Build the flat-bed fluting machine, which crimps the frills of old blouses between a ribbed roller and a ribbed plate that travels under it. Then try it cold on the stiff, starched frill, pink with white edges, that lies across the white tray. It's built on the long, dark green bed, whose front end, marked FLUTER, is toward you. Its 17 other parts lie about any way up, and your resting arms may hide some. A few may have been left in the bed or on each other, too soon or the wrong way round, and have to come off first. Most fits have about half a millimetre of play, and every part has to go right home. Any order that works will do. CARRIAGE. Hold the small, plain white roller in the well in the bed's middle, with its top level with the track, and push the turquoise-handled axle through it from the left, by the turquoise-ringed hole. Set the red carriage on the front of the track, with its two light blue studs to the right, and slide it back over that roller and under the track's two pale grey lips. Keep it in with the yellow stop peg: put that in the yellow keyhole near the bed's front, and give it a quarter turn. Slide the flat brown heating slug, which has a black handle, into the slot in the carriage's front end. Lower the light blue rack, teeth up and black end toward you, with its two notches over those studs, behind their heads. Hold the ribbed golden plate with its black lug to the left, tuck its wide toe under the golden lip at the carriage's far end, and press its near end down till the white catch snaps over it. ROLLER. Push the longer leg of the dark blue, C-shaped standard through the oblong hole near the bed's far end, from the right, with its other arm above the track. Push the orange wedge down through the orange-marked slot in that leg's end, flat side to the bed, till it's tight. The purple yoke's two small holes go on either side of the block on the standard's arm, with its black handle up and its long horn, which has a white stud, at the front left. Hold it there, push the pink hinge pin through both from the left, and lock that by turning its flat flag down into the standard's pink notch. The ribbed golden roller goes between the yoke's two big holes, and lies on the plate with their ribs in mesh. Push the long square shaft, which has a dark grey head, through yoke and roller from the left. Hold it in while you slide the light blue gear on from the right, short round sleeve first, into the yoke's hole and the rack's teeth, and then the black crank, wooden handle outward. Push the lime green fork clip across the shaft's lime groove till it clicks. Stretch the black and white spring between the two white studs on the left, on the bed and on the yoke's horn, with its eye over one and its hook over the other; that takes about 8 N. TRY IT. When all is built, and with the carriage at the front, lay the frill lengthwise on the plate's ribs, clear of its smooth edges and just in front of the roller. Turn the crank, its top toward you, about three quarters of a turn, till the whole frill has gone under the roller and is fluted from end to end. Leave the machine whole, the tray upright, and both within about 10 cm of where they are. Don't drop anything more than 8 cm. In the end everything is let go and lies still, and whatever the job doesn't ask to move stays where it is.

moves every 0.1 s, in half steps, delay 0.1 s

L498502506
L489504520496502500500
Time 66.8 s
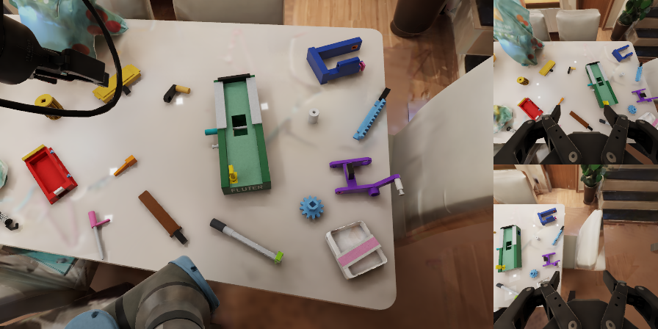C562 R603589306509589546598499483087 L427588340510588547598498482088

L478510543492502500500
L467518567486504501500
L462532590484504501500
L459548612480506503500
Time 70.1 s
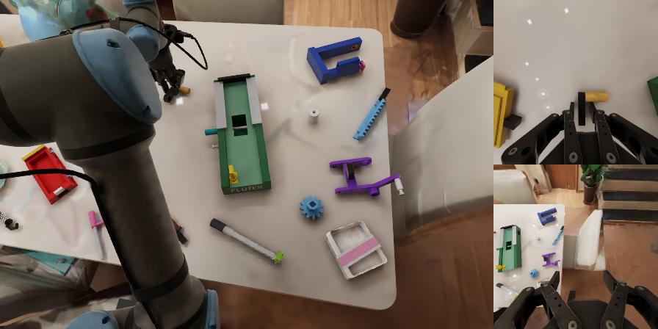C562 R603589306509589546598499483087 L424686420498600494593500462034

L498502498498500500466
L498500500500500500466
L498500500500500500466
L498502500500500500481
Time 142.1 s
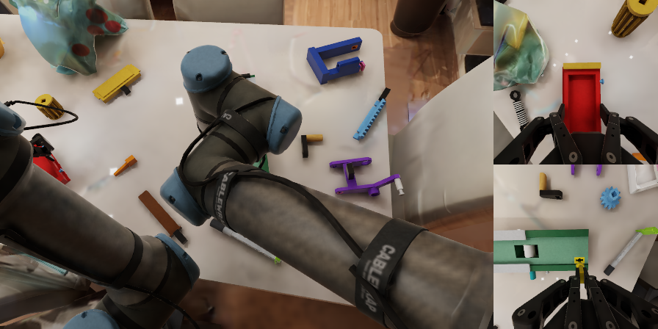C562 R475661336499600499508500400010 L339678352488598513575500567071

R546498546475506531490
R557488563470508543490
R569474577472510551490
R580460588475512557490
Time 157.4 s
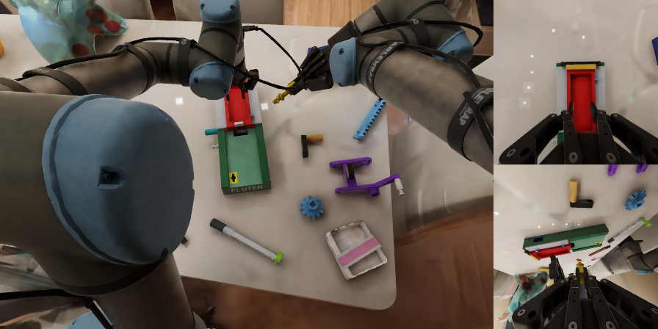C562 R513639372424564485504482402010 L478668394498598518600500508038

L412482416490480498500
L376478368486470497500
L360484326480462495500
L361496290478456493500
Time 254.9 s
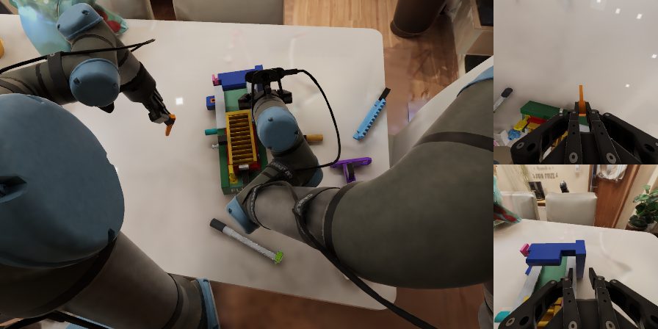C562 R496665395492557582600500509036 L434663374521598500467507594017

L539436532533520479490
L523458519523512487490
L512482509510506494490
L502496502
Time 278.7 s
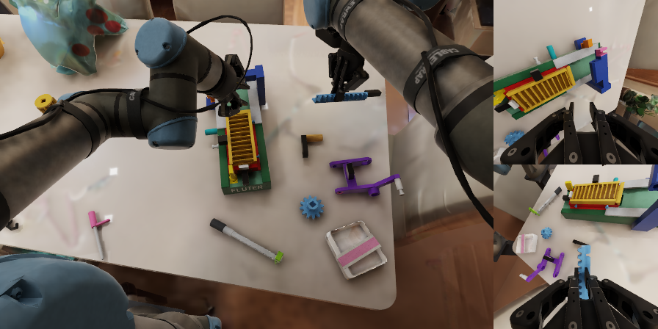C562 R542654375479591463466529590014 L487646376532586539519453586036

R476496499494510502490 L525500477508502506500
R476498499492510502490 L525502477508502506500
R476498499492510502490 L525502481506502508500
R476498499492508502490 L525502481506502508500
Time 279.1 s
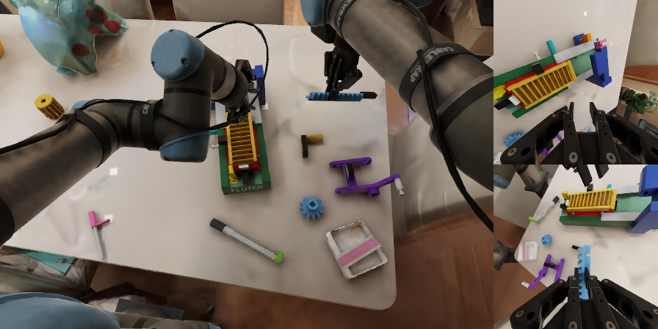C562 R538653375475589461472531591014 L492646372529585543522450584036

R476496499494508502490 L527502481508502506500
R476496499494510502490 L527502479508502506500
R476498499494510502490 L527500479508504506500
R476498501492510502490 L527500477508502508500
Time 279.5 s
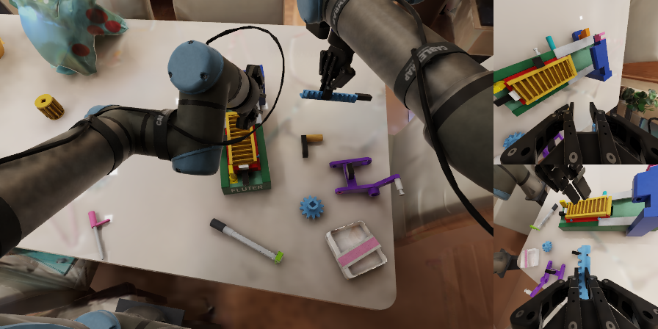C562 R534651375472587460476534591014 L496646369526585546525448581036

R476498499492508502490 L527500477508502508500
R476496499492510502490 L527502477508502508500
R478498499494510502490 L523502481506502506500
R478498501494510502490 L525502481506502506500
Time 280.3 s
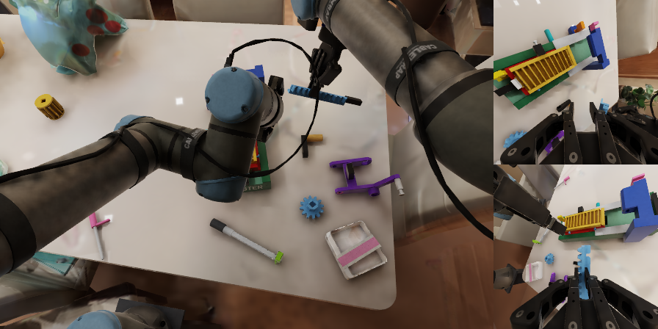C562 R526649375465583457486541590014 L505646362520582554533443575036

R476498499494510502490 L527504477508502506500
R476498499494510502490 L527504477508502506500
R480500499494510502490 L523504479506502506500
R478502499492510502490 L525508483508502508500
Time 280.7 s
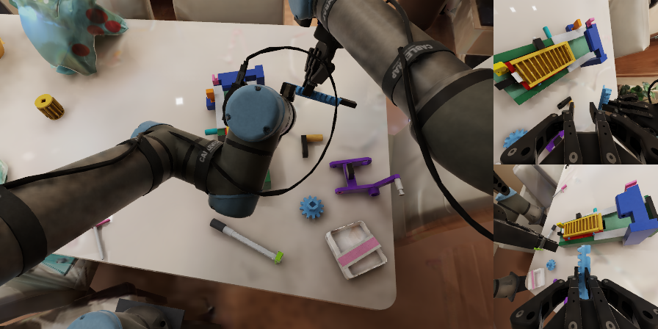C562 R522647375461581456491544589014 L510646358517580557536441572036

R476504497490512502490 L525510485510504510500
R472504497490514502490 L527512483513504513500
R474504497490516504490 L527512481511504513500
R474504497490516504490 L527512481511504513500
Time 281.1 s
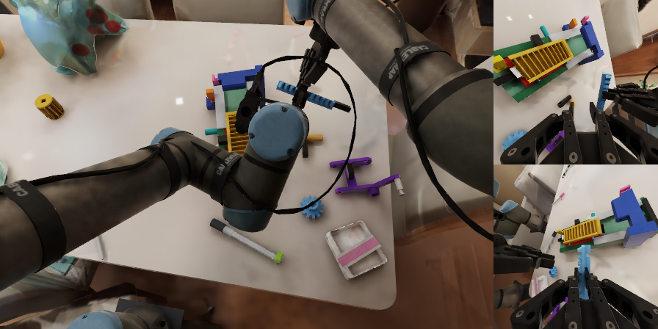C562 R518647375457578455497548588014 L514647355513577562541438567036

R474506497488518503490 L527516485513504515500
R474510497486518503490 L525516489515504515500
R474512497486518503490 L522518491515506517500
R478512495488516503490 L518516491513504515500
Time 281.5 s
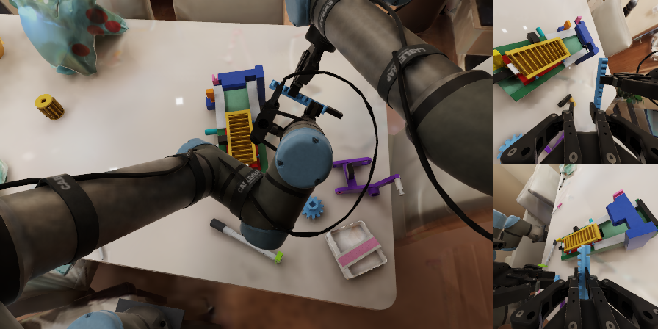C562 R513647375450574455505554584014 L519649353508572569548437561036

R486510495492512502490 L514514493510504510500
R488508497492512502490 L512512495510502508500
R486504497492512502490 L512512497510504508500
R484506497492514502490 L512516495512504511500
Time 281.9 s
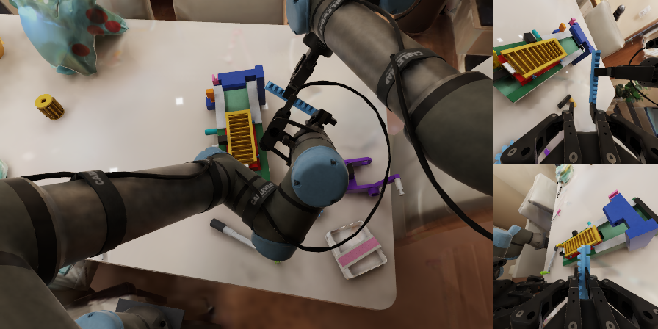C562 R510648374445571455511559580014 L521651352505568573554436555036

R486506495492512502490 L512514497510504510500
R486506497494510502490 L510514496508502510500
R488504497494508504490 L510512496508502508500
R490506498494508502490 L508510496506502506500
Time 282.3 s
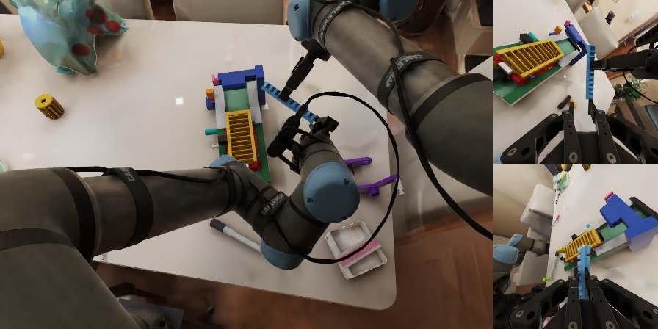C562 R508649374441568456516563576014 L523654351503564577558436550036

R490504498494508502490 L508510496506502506500
R492504498494508500490 L506510496506502506500
R492504498496506502490 L508508498506502506500
R492502498496506502490 L508508498506502504500
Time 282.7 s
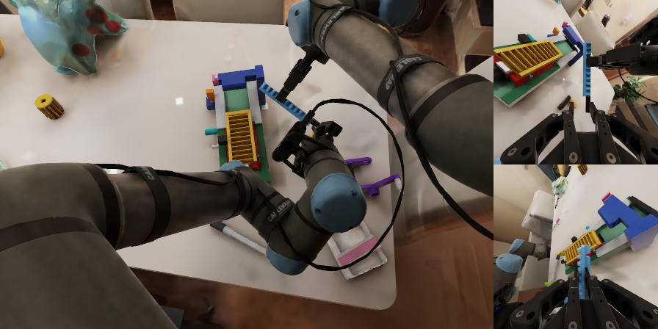C562 R506649374439566457519565573014 L524655351501560580561437547036

R492504498496506502490 L506508498504502504500
R494502498496506502490 L506508498504502504500
R496504498 L504506498504502504500
R496502498498504500490 L506506498
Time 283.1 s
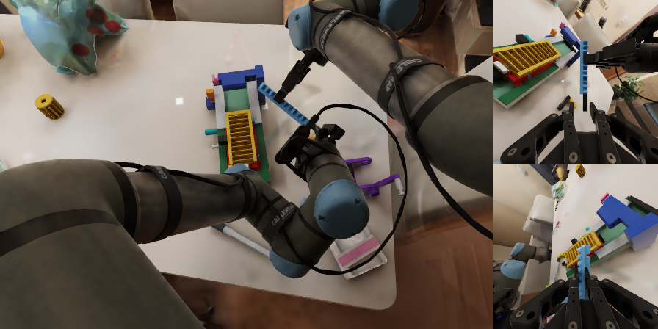C562 R505650373437565458521567571014 L525656350501558581563437545036

R496502498 L506506498504500504500
R494502498496504500490 L504506498
R494502498496504502490 L504506498504502504500
R494504498496504502490 L504504498
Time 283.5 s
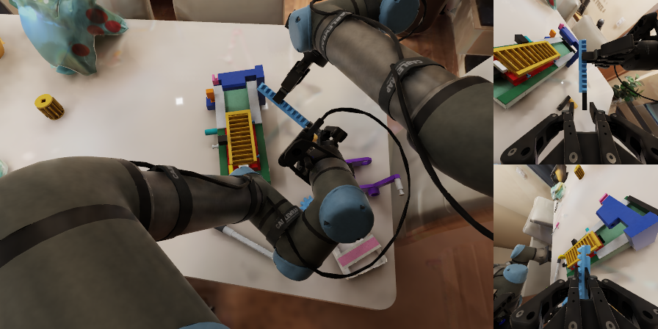C562 R505650373436565458522567571014 L526657350500557582565437544036

R494508498498504500490 L504508498504502504500
R494504500498504500490 L504508498
R494504498496504500490 L506506498504500504500
R494502498496504502490 L506504498504502504500
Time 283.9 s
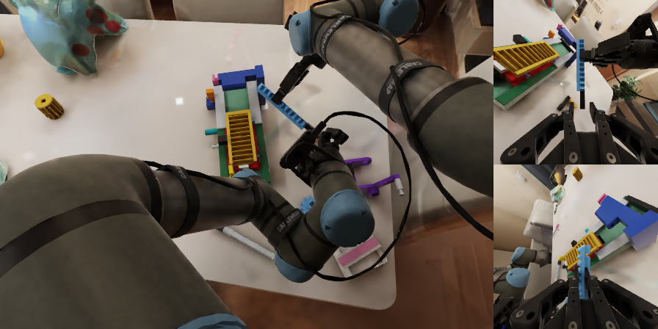C562 R504650373434563459524569569014 L527657350499555584566438542036

R496504498 L504504498
R498504498 L502504500
hold
hold
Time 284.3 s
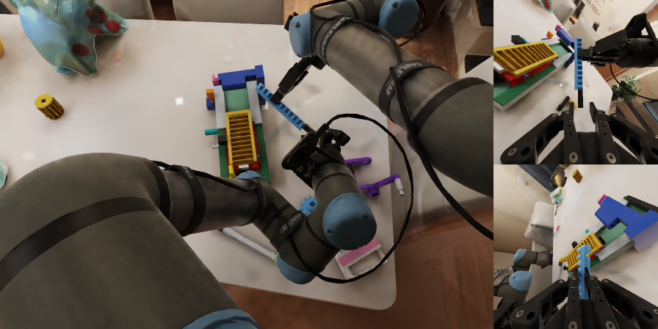C562 R503650373433562459524570567014 L527658350499554584568438540036

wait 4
L500504506
L499508512
L499512516
L497510514
L497508512
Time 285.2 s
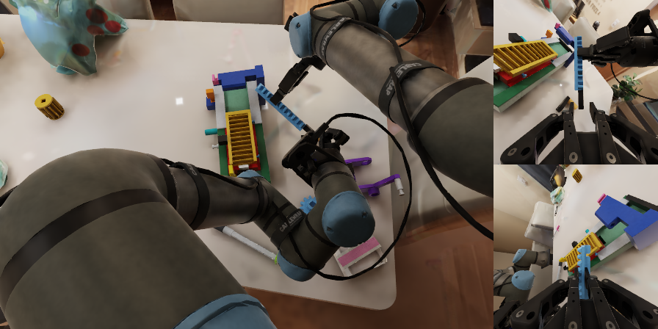C562 R503650373433562459524570567014 L527659351499554584568438540036

L498506510
L500506510
L500506510
L500506510
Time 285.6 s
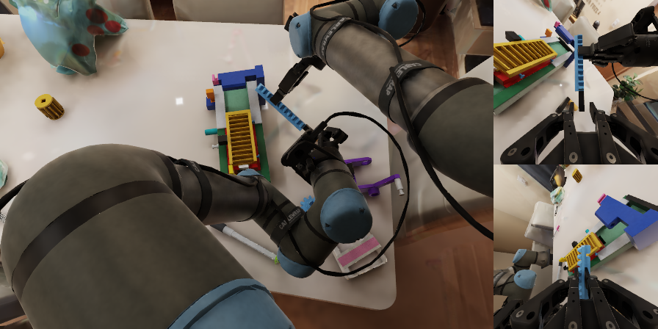C562 R503650373433562459524570567014 L527660353499554584568438540036

L500506510
L500506508
L500504508
L500504506
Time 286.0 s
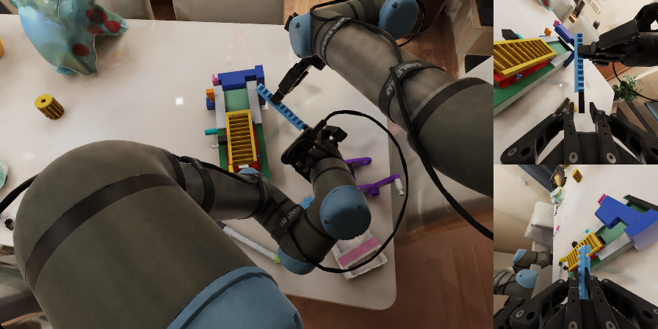C562 R503650373433562459524570567014 L527661355499554584568438540036

L500504506
L498504506
L498504506
L498502506
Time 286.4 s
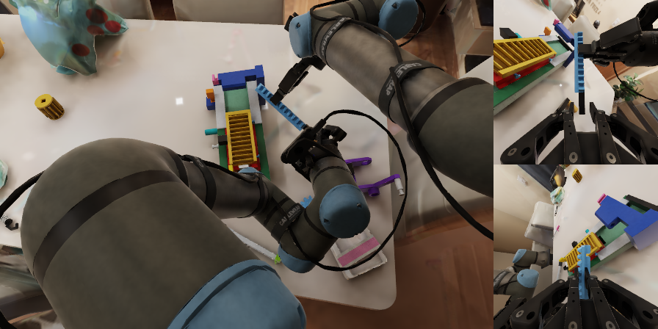C562 R503650373433562459524570567014 L527662356499554584568438540036

L500504506
L500502506
L500504506
L500504506
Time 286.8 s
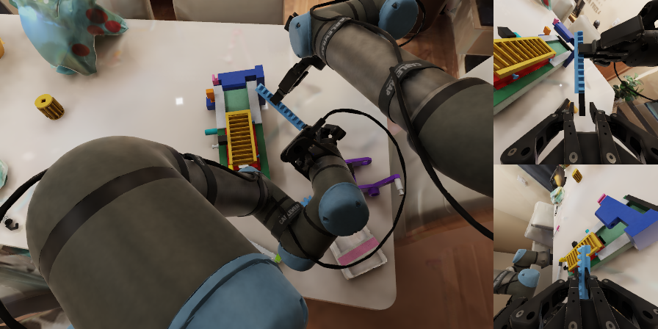C562 R503650373433562459524570567014 L527662357499554584568438540036

L500504506
L500504506
L498502504
hold
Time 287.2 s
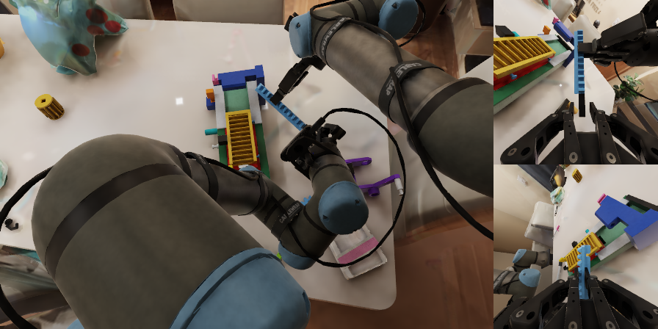C562 R503650373433562459524570567014 L527663357499554584568438540036

hold
L500500500500500500464
L500500500500500500464
L500500500500500500465
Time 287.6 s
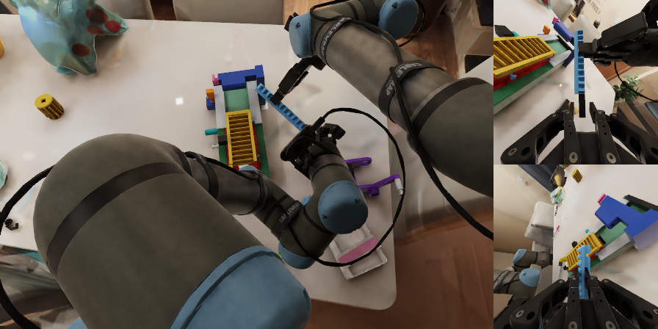C562 R503650373433562459524570567014 L527663358499554584568438540035

L500500500500500500480
L500500500500500500486
L500500500500500500486
L500500500500500500486
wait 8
R500500500500500500522
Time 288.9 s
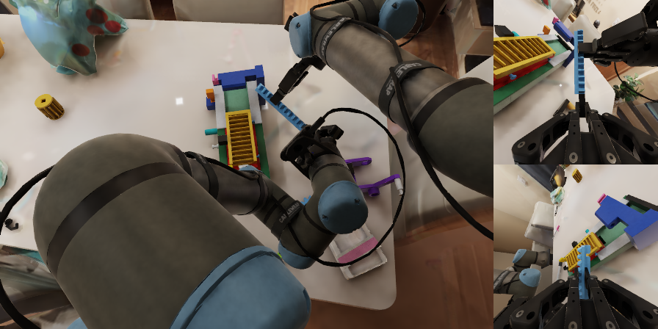C562 R503650373433562459524570567014 L527663358499554584568438540014

R500500500500500500522
R500500500500500500522
R500500500500500500511
R508492504
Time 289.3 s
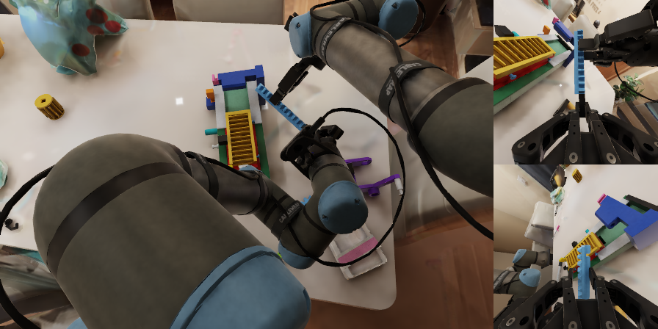C562 R503650373433562459524570567036 L527663358499554584568438540014

R516486511
R521482513
R521482513
R521484513
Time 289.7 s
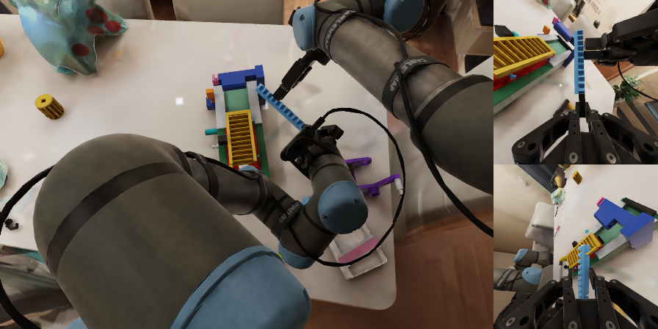C562 R506648374433562459524570567036 L527663358499554584568438540014

R519482515
R521484513
R521482513
R521484513
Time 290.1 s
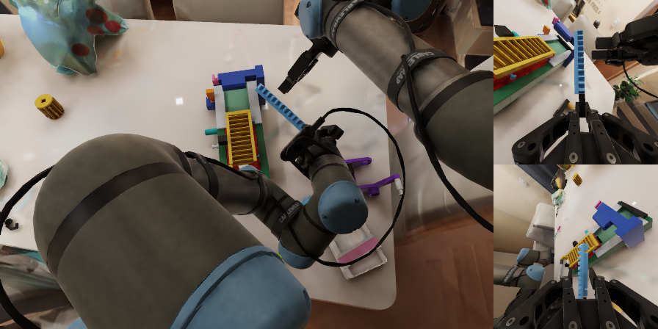C562 R509644377433562459524570567036 L527663358499554584568438540014

R512492509
R506500504
hold
hold
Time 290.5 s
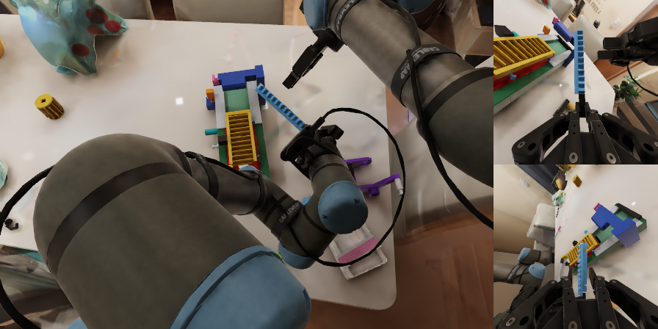C562 R511643378433562459524570567036 L527663358499554584568438540014

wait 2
L496500502498500502490
L490500502492504508490
L480500503485512517490
L468500501479518527490
L456502496473524533490
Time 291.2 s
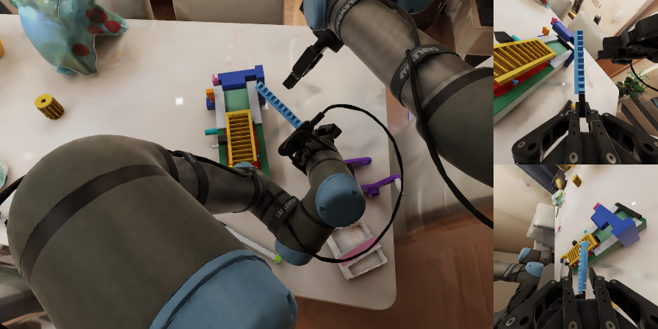C562 R511643378433562459524570567036 L525664358499559581573445541014

L447502488466526537490
L439502477462532536490
L433504467460534534490
L430504455459536530490
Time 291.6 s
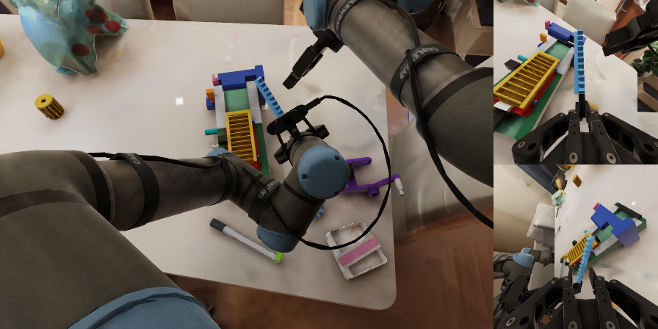C562 R511643378433562459524570567036 L517664356497572569588468537014

L432504447459534526490
L437502439461534520490
L443502439463530516490
L453500442469526511490
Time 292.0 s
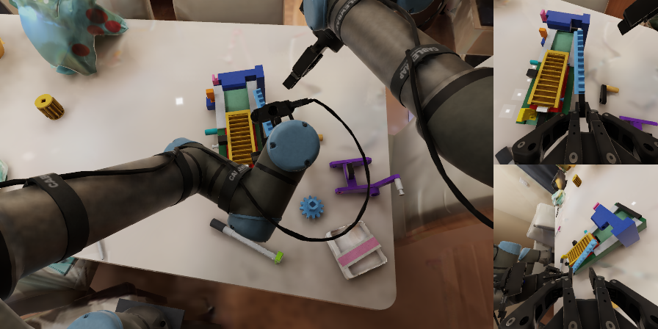C562 R511643378433562459524570567036 L503665346497588547598494519014

L466500454476518507490
L479498469486512503490
L491498488494504502490
L498498496
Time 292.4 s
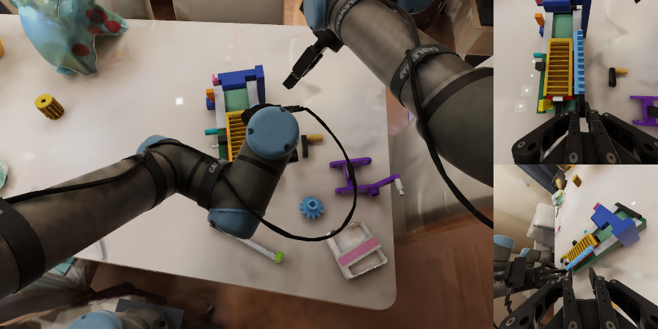C562 R511643378433562459524570567036 L497665338497594535600500508014

hold
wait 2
L498504500
L498510500
L496512500
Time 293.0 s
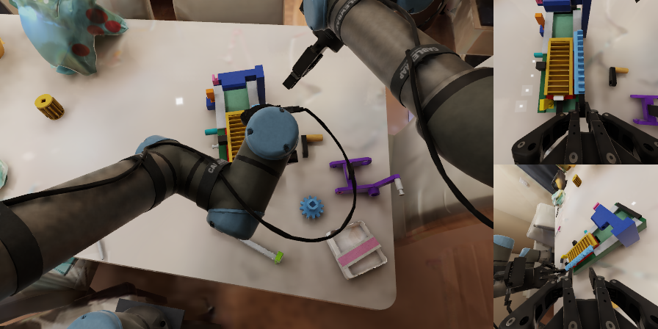C562 R511643378433562459524570567036 L497665338497594534600500508014

L496514500
L496512500
L496514500
L496508500
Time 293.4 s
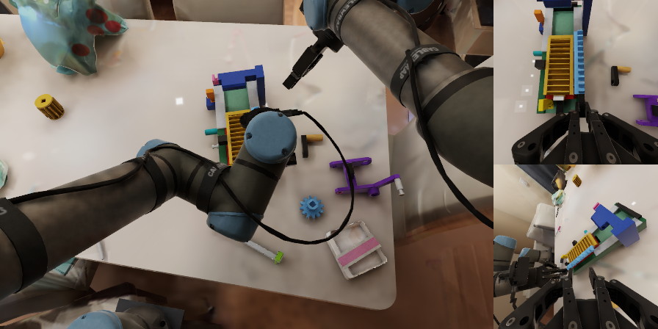C562 R511643378433562459524570567036 L497668338497594535600500508014

L496508500
L498506500
L498508500
L498508500
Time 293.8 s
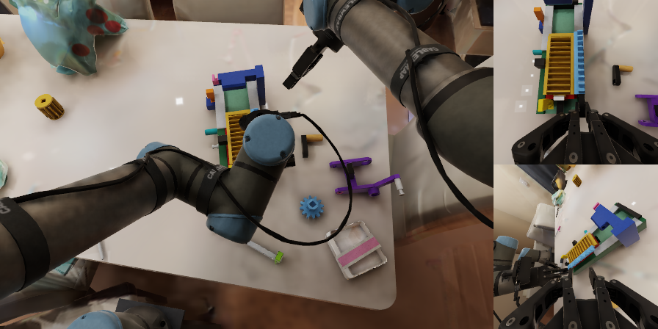C562 R511643378433562459524570567036 L496669337497594535600500508014

L498508502
L500508502
L500506502
L500506500
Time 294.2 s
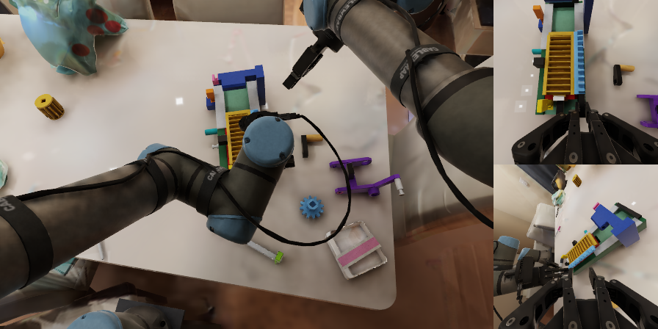C562 R511643378433562459524570567036 L496670338497594535600500508014

L500506500
L500506500
L500506500
L500506500
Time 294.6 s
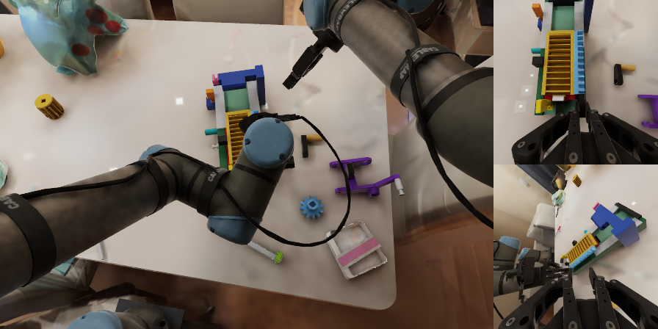C562 R511643378433562459524570567036 L496671337497594535600500508014

L500506500
L500506500
L500506500
L500508500
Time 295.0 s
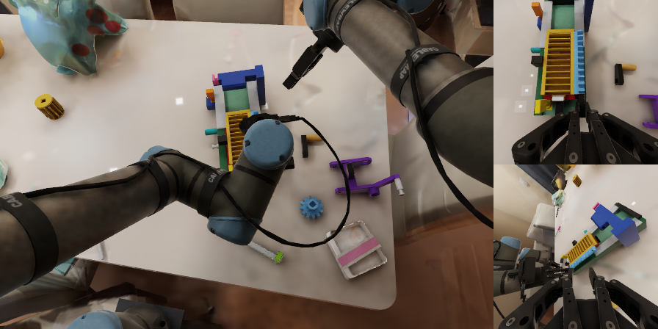C562 R511643378433562459524570567036 L496672337497594535600500508014

L500506500
hold
hold
hold
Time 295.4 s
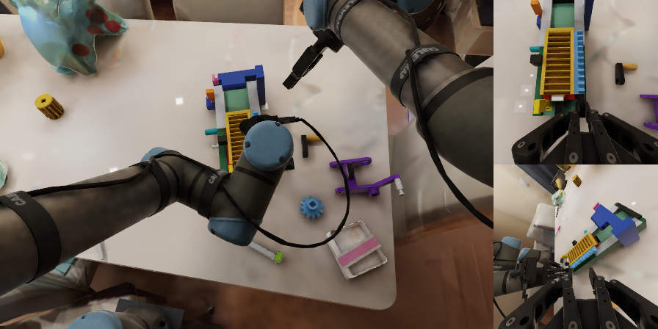C562 R511643378433562459524570567036 L496673337497594535600500508014

hold
L500500500500502500514
L500500500500502500510
L500500500500500500510
hold
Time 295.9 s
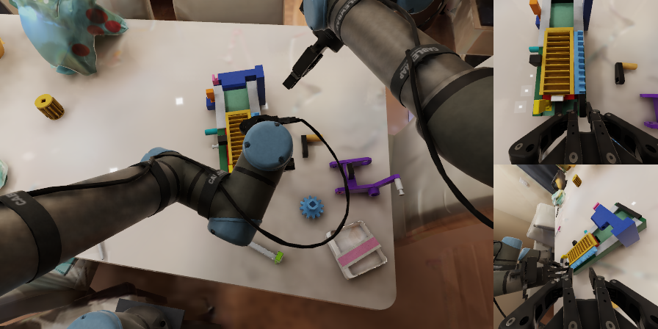C562 R511643378433562459524570567036 L496673337497594534600500507020

L500488496
L502476492
L502468490
L502468490502500500510
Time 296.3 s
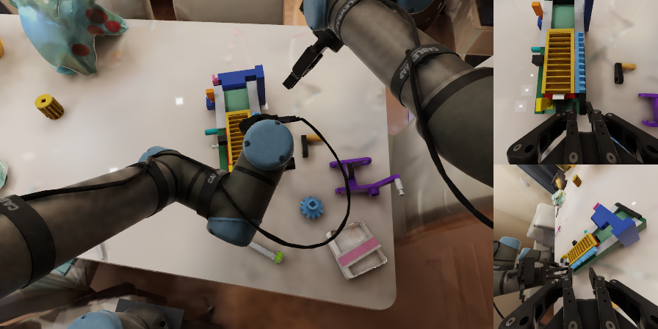C562 R511643378433562459524570567036 L496671336497594534600500508024

L500468490502500500510
L503468488500500500510
L500478494
L502490496
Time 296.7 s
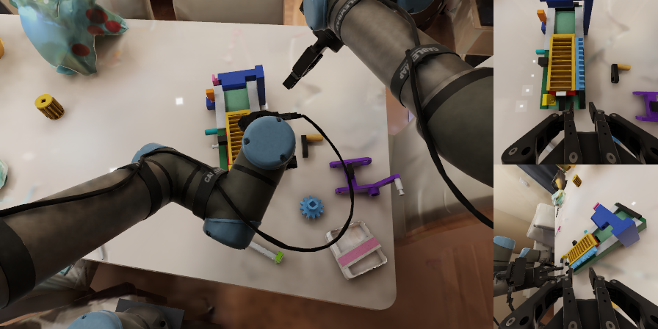C562 R511643378433562459524570567036 L496666335497594535600500508034

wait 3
L500498498500504500500
L498498494494516502500
L495500486488530505500
L491500478480542509500
